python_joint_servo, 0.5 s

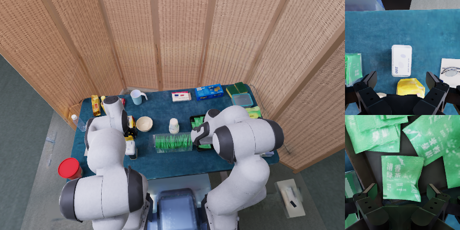R joints 19 7 -9 -156 5 164 -32, 395 -193 57, 0 0 -100, -15 -99 0, 85. L joints 25 -28 -17 -159 -8 125 145, 326 301 213, -12 0 -99, -10 100 1, 85. Camera -152 1 1215, 54 3 -84, 2 -100 -2
right.servo_j([0.327, 0.127, -0.165, -2.728, 0.080, 2.856, -0.550])
right.gripper.move(0.085)
left.servo_j([0.443, -0.482, -0.305, -2.769, -0.146, 2.179, 2.525])
left.gripper.move(0.085)

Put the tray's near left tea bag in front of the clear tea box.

right.servo_j([0.307, 0.251, -0.120, -2.702, 0.157, 2.948, -0.601])
